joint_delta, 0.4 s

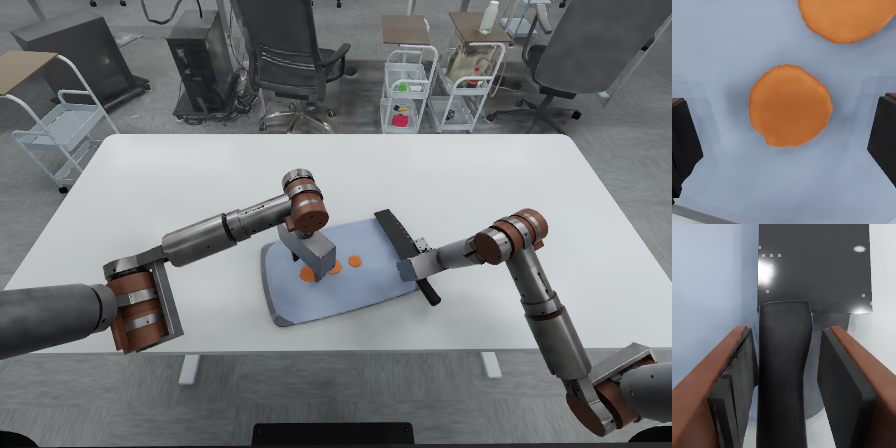R joints -83 84 78 -119 8 98 7, 540 -198 53, 41 16 -90, 36 -93 0, 27. L joints -125 -101 147 -75 -25 101 -26, 546 60 39, 0 0 -100, -72 -70 0, 72. Torso joints 553. Base. Head 0 53. Camera 156 3 721, 60 -1 -80, -1 -100 1

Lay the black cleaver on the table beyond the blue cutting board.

R500500500500500500500478 L506500503508504490500501 B500500500 E500499
